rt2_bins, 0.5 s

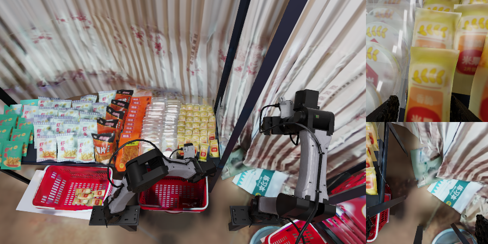R 273 -349 752, 46 1 -89, 1 -100 -1, 94. L 283 15 478, 81 29 -51, 24 -96 -16, 47. Camera -154 32 1415, 56 -2 -83, 0 -100 2

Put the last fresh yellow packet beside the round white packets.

0 128 128 128 128 128 128 0 95 125 177 128 128 128 127
